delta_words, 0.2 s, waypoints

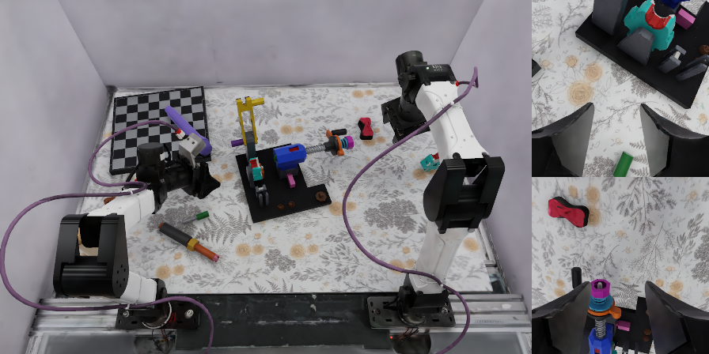R 319 777 607, 24 93 29, 30 22 -93, 55. L -168 865 517, 69 46 56, 70 -22 -68, 50. Camera 963, -2 86 51, 100 2 0

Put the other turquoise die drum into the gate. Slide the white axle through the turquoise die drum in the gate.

R right 68 down 42 near 8 tipnear 5 tipright 9 open 1 L left 8 up 5 near 5 tipnear 17 ccw 12 tipright 8 open 1
